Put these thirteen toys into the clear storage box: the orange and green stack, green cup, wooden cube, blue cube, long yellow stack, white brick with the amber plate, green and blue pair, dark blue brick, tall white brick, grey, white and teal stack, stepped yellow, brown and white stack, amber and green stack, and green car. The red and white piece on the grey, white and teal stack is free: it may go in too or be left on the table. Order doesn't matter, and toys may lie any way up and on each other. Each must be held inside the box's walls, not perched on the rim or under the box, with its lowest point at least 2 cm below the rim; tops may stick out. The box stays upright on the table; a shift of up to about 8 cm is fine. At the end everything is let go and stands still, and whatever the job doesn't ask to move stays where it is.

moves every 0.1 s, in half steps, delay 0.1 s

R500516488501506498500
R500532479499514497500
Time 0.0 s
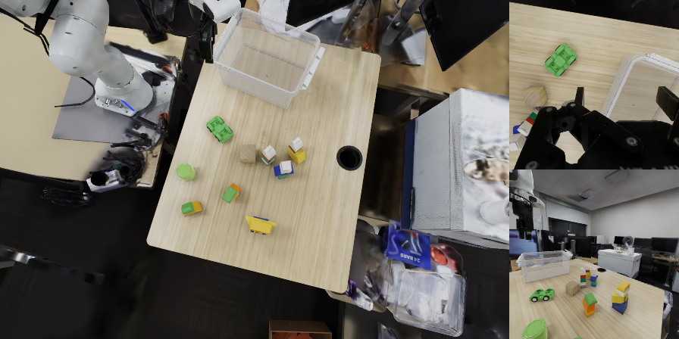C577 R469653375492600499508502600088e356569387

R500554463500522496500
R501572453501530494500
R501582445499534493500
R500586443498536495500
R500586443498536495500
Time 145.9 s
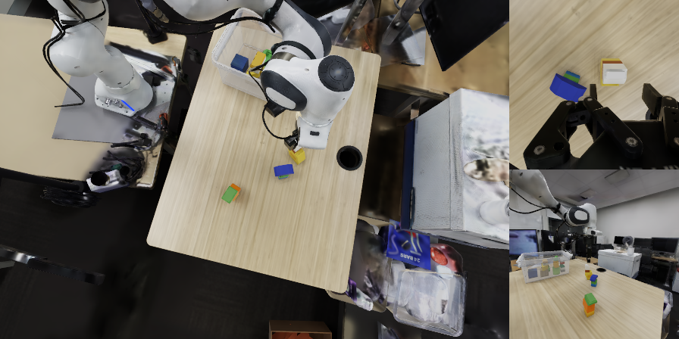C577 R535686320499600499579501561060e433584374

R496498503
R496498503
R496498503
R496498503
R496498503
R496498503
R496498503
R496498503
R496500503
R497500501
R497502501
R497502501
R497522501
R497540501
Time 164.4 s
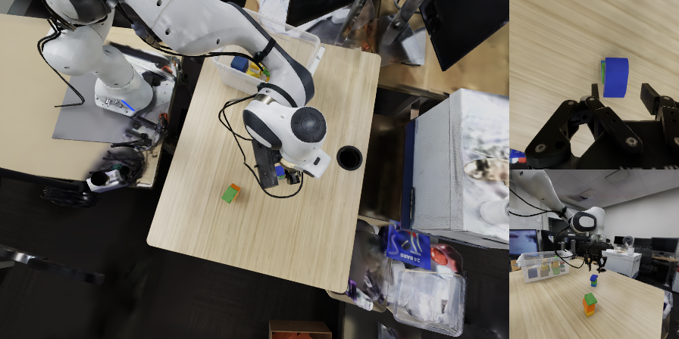C577 R524696300500600500480500598056e433587365

R496564500
R499580497
R505580496
R507572492
R508554493
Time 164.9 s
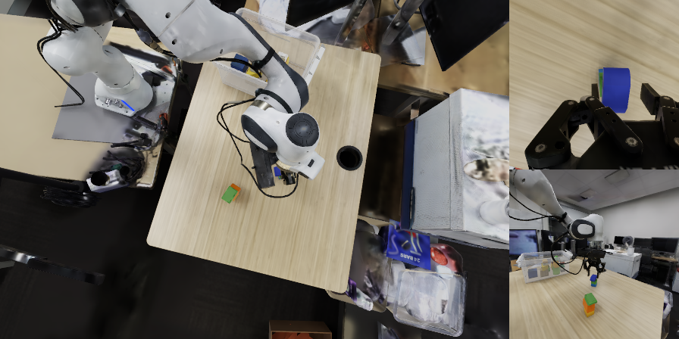C577 R522706301499600500481500598056e435588364

R509540491
R508526493
R508516493
R508512493
R508512493
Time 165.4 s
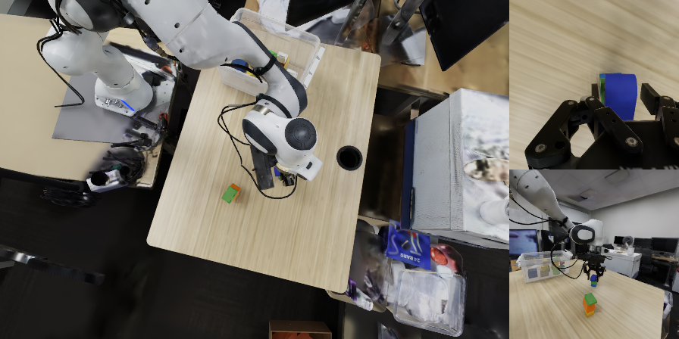C577 R523710301499600500481500598056e437590363

R508512493
R508512493
R507510495501498498460
R506508494500500500460
R506504494500500500460
R506500497500500500460
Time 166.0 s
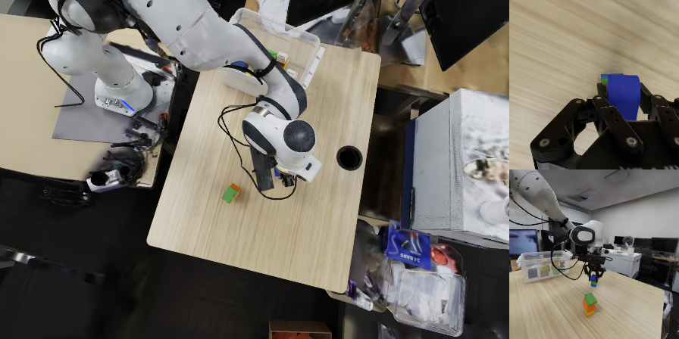C577 R523712301500600500480500598034e437591363

R506498497500500500466
R504498497500500500468
R501500498500500500468
R500498500500500500468
hold
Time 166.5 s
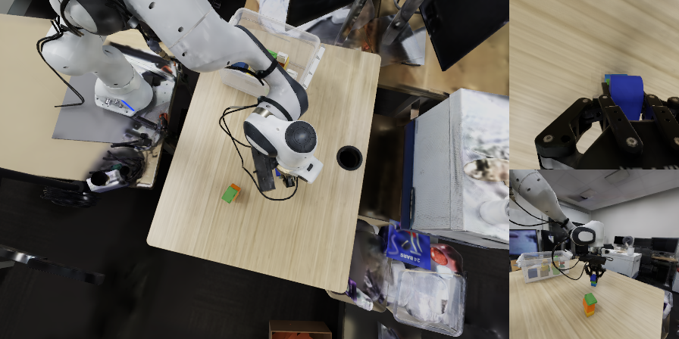C577 R524711300500600500480500598032e437591363

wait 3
R496486503
R495472504
R491448520500504500490
R481428538502506501490
R465406574501512503490
R449394607501518503490
R433390632498522503490
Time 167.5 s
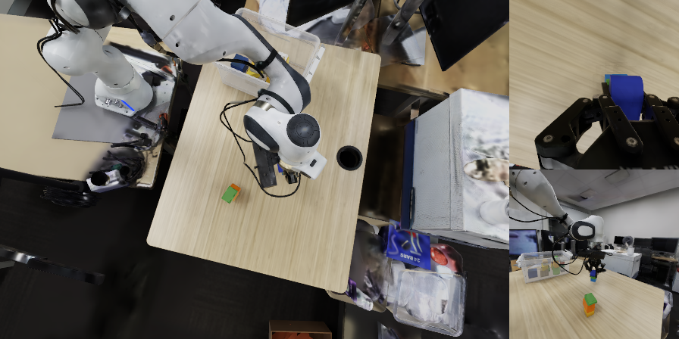C577 R525701305502600501483499599032e433586366

R431418606497518505490
R423420608497518505490
R417420607497520505490
R414412617497524505490
R413404630495524504490
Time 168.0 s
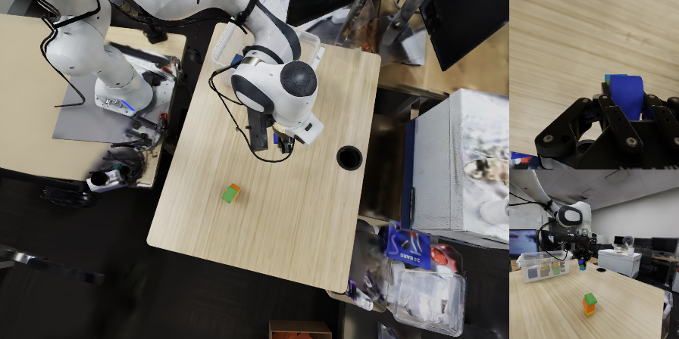C577 R519686325501600501494499600032e419575374

R426426599496518503490
R425426600496518503490
R430440589496518503490
R432444588496518503490
R433456591496518503490
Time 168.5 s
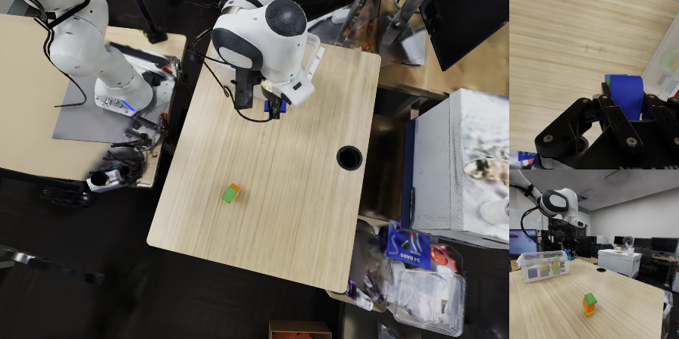C577 R512672343501600502505498600032e404568379

R433468591496520503490
R432482593494520503490
R433492595494520503490
R434498594494518503490
R435500592495518502490
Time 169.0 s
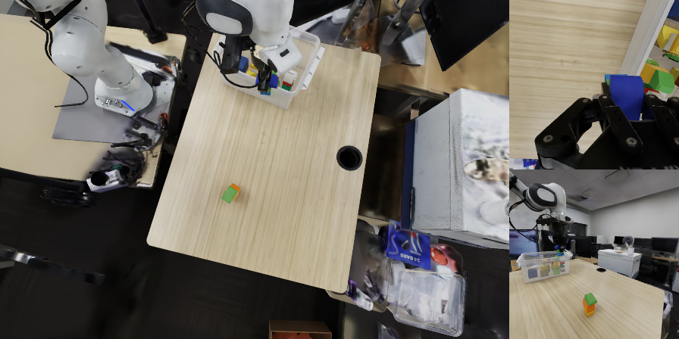C577 R506668361500600502515498599032e393566381

R434500589495520502490
R435500587493520501490
R436502586493520501490
R438506587493520501490
R441518581494518499490
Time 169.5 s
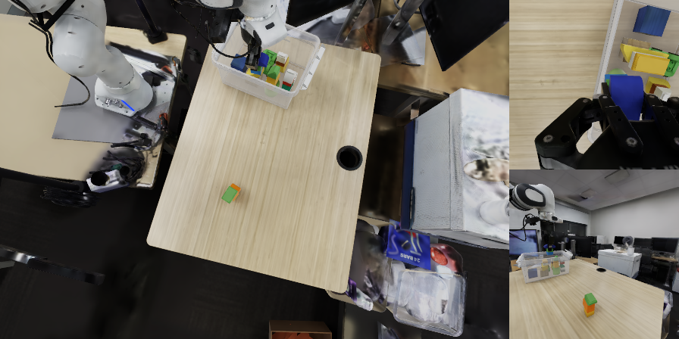C577 R499668379499600503525498597032e385565383

R444530576494518499490
R447544574495518497490
R450554573495518497490
R454554566495516497490
R456556567497516496490
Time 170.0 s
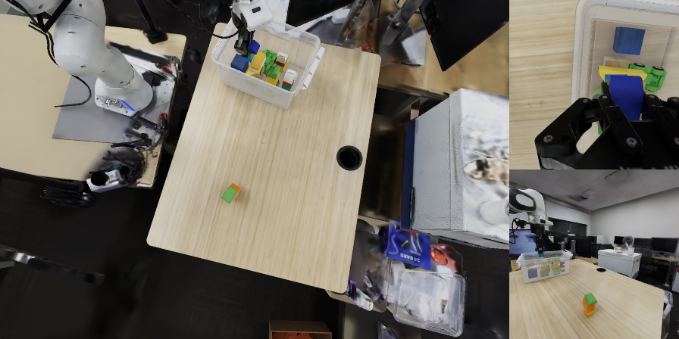C577 R492675393498600500533500594032e382565385

R458556566497516496490
R461562561499516497490
R464566551499514497490
R473554535499512497490
R481554521499508497490
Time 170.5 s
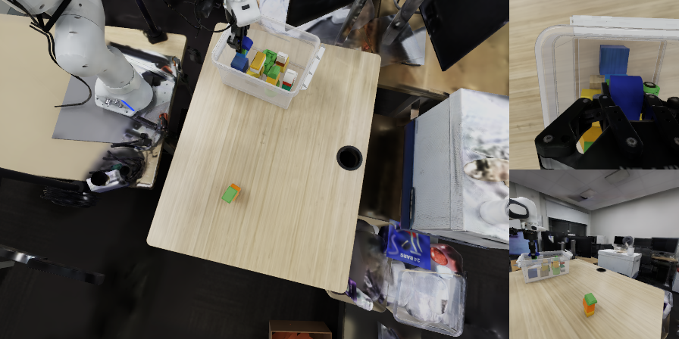C577 R487685403499600500539501592032e383565386

R486550513499506497490
R487548511
R488540509
R488534509
R488530509
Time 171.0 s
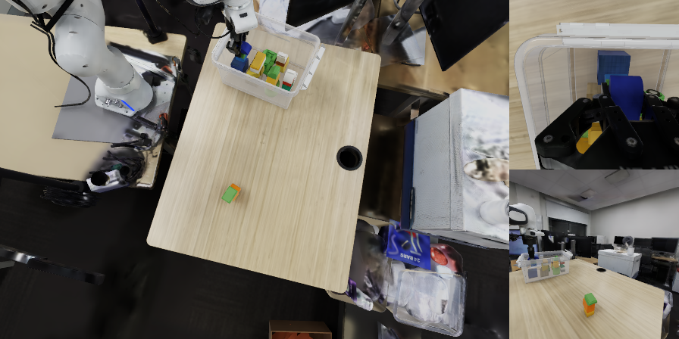C577 R487692404500600500540500592032e386565387

R489528508
R486526508
R487526507
R487526507
R487522507
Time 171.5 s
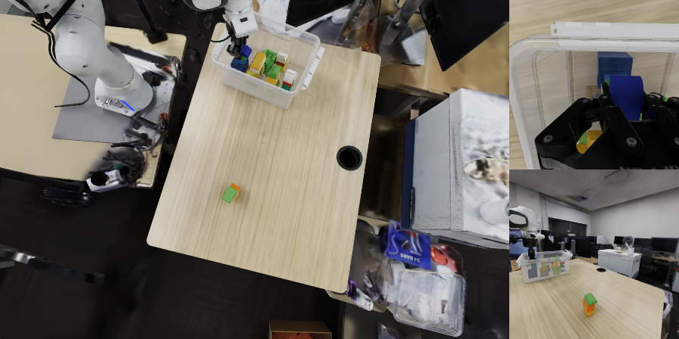C577 R487695404500600500540500592032e389565387

R487518507
R487514507
R487512507
R487510507
R487508507
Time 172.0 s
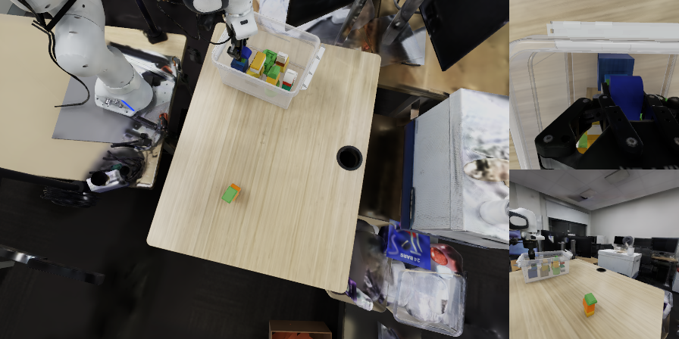C577 R487697404500600500540500592032e390565388

R487508507
R487508507
R487506507
R491502504
R495498502
R495498497
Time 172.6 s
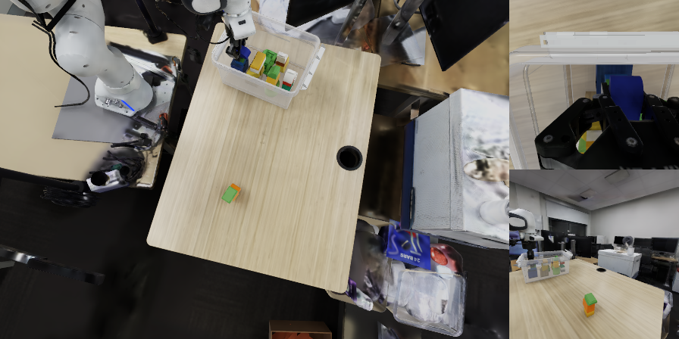C577 R486698405500600500541500591032e390565388

R495498497
R496498495
R497498496
R497498496
hold
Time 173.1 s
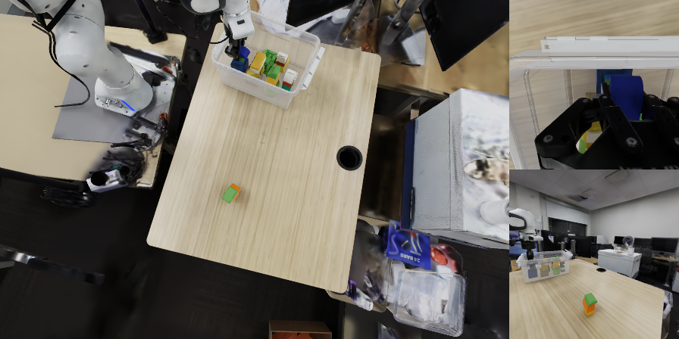C577 R485698405500600500541500591032e389565388

hold
hold
hold
hold
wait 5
R503498499500502500524
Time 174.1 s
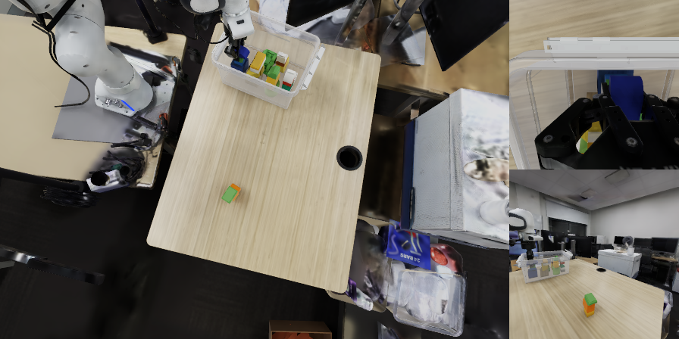C577 R485698405500600499541500591032e389565388

R503500499500500500524
R502500501502500501524
R502500501502500501516
R502500501501500503507
hold
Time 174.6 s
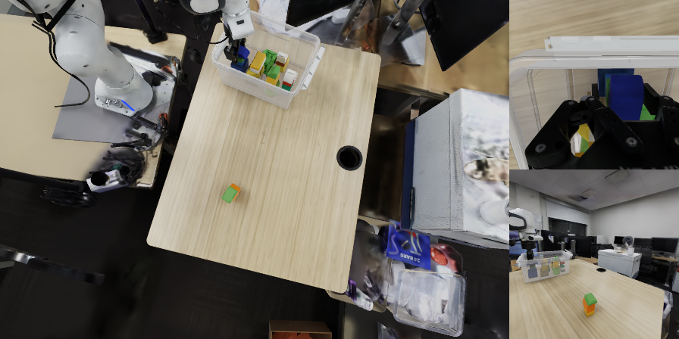C577 R485698404501600499542500591056e389565387

hold
hold
hold
hold
hold
hold
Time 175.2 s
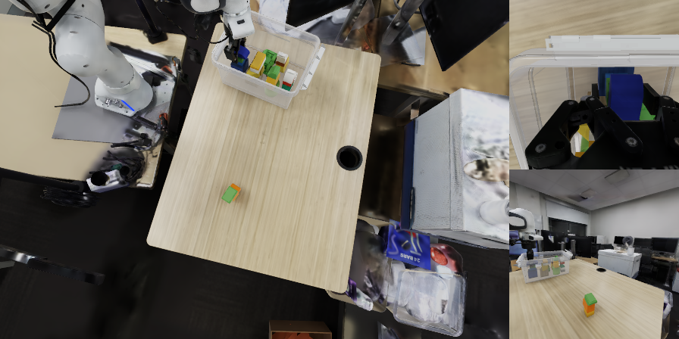C577 R485697404500600499542501591056e389565387

R501484503
R501466503
R502438501
R499414497
R496404479502492497500
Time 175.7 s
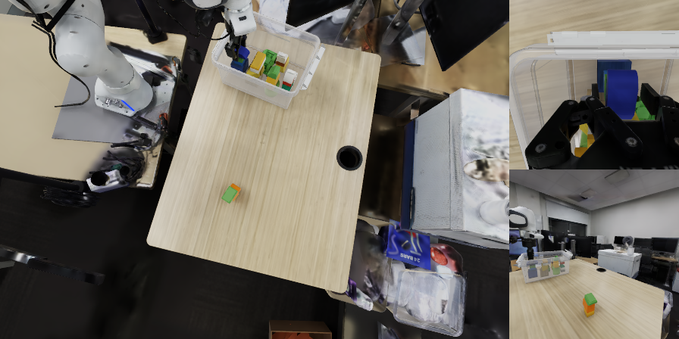C577 R486692405498600499542502591056e386565387

R491402463502486497500
R489416439502480497500
R487430424502476497500
R489454409499472497500
R490472398499468497500
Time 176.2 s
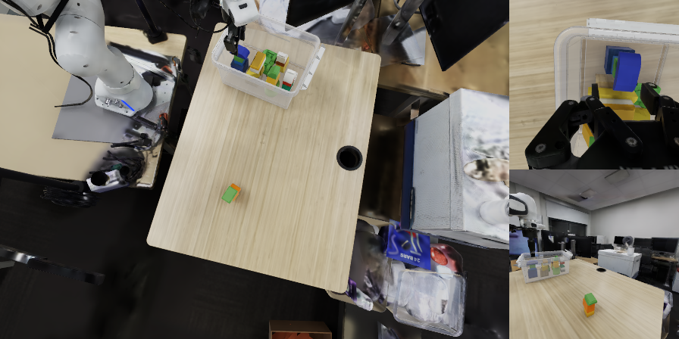C577 R486677396499600501531499595056e377565384

R491484394497466498500
R490492391497466498500
R490496391497464498500
R489496393497464498500
R489498393495464497504
